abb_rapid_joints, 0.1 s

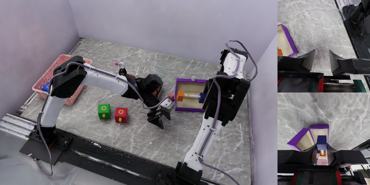R joints -9 124 110 -78 0 68, 400 -335 97, -2 0 -100, -97 -22 2, 34. L joints -55 123 84 -6 43 33, 218 -181 65, -25 -82 -51, -96 29 1, 56. Camera -211 -204 799, 59 21 -78, 33 -95 -1
T_ROB_R: MoveAbsJ [-8.8,124.0,110.0,-77.7,0.4,68.4], vmax, fine, tool0;
T_ROB_R: g_MoveTo 33.9;
T_ROB_L: MoveAbsJ [-54.6,123.4,84.1,-5.6,42.8,32.7], vmax, fine, tool0;
T_ROB_L: g_MoveTo 55.5;

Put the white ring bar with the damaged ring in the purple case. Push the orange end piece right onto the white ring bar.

T_ROB_R: MoveAbsJ [-8.2,125.8,112.6,-76.9,1.8,66.9], vmax, fine, tool0;
T_ROB_R: g_MoveTo 0.0;
T_ROB_L: MoveAbsJ [-54.7,123.7,84.3,-5.7,42.6,32.6], vmax, fine, tool0;
T_ROB_L: g_MoveTo 56.1;
